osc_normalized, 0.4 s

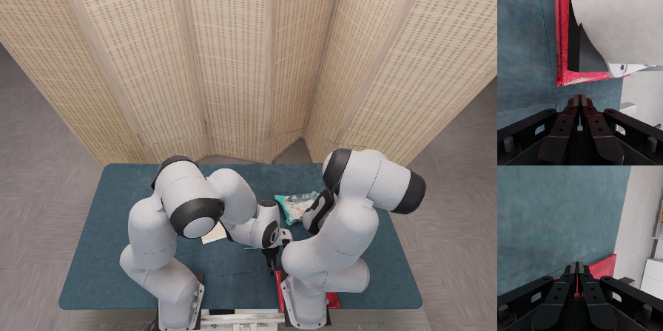R 73 -383 40, -70 -10 -70, -69 -15 71, 1. L 56 -123 41, -56 -7 -83, -83 -4 56, 1. Camera -170 -10 1159, 57 -2 -82, -3 -100 1

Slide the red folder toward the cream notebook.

[-0.016, -0.015, -0.012, -0.001, 0.000, -0.022, 1.00, 0.004, -0.009, 0.004, 0.000, 0.000, 0.000, 1.00]
